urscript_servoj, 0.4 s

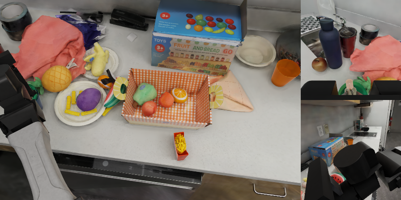R joints 40 134 130 -18 -5 -2, 499 434 155, 66 65 -38, 70 -71 0, 15. Camera 156 -1 769, 50 6 -86, 13 -99 0
servoj([0.6967, 2.3459, 2.2749, -0.3219, -0.0805, -0.0281])
rq_move(204)

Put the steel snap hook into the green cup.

servoj([0.6998, 2.4113, 2.2920, -0.3190, -0.0533, -0.0267])
rq_move(255)
